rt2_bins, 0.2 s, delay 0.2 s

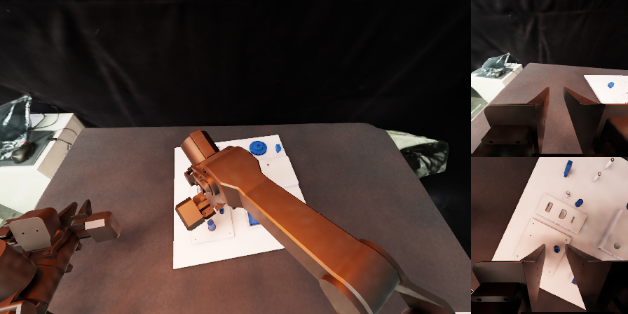R 372 19 79, 24 17 -96, 58 -81 0, 32. L 340 313 138, 93 18 -31, 19 -98 0, 23. Camera 164 -24 556, 59 -2 -81, -2 -100 1

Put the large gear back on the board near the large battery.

0 128 129 129 129 129 128 156 128 128 128 128 128 128 187
